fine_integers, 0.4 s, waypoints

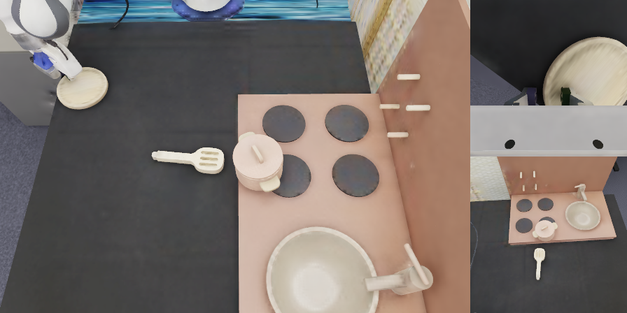R 296 -362 18, 14 17 -97, 61 76 22, 29. Camera 912 88 749, -45 -1 -89, 1 100 -1
29602,-36195,1848,10167,28762,3250,2912

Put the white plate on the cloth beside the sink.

29778,-36425,1645,10076,28740,3345,2820
